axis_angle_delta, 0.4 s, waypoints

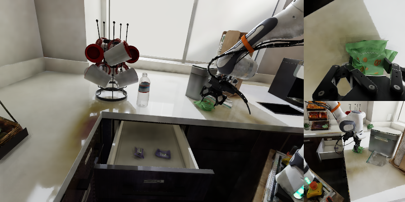R 465 -160 27, 21 6 -98, 93 30 22, 70. Camera 172 682 369, 60 -69 -41, -71 -69 12

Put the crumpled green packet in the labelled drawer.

position: -0.5 0.1 1.4; rotation: 0.36 0.93 0.07 0.8; gripper: 7.0
